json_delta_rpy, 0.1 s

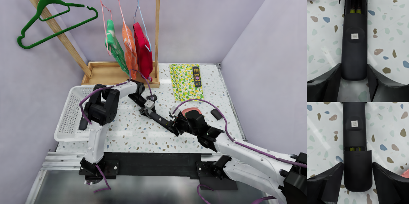R 227 -88 54, 46 62 -64, 81 -58 1, 50. L 304 31 20, -50 -75 -44, -83 55 2, 46. Camera 29 26 703, 47 0 -88, 1 -100 0

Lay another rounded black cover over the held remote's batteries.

{"right": {"position": {"x": -1.0, "y": 0.9, "z": -2.5}, "rotation": {"roll": -0.2, "pitch": 0.1, "yaw": 0.2}, "grip": 0.10}, "left": {"grip": 0.00}}
